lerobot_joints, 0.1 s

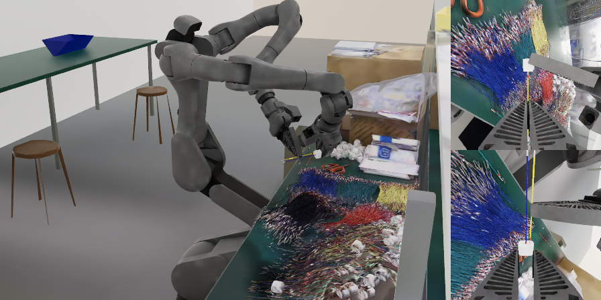R joints 11 -37 -103 -70 -92 64 -50, 247 -17 129, -20 66 -73, -61 50 62, 27. L joints -36 24 140 -153 123 -49 -43, 171 -64 127, 60 -54 -59, 43 -40 81, 1. Base. Camera 530 -1841 797, -32 88 -34, 94 34 0
{"right_j1.pos": 10.6, "right_j2.pos": -36.6, "right_j3.pos": -103.2, "right_j4.pos": -69.6, "right_j5.pos": -92.0, "right_j6.pos": 64.0, "right_j7.pos": -49.9, "right_grip.pos": 22, "left_j1.pos": -36.2, "left_j2.pos": 24.4, "left_j3.pos": 139.7, "left_j4.pos": -152.5, "left_j5.pos": 123.4, "left_j6.pos": -48.9, "left_j7.pos": -43.3, "left_grip.pos": 0, "forward.pos": 0.0, "left.pos": 0.0, "turn_left.pos": 0.0}

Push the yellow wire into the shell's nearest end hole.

{"right_j1.pos": 10.6, "right_j2.pos": -36.6, "right_j3.pos": -103.2, "right_j4.pos": -69.6, "right_j5.pos": -92.0, "right_j6.pos": 64.0, "right_j7.pos": -49.9, "right_grip.pos": 0, "left_j1.pos": -36.9, "left_j2.pos": 24.8, "left_j3.pos": 140.5, "left_j4.pos": -152.4, "left_j5.pos": 124.3, "left_j6.pos": -48.1, "left_j7.pos": -42.5, "left_grip.pos": 0, "forward.pos": 0.0, "left.pos": 0.0, "turn_left.pos": 0.0}
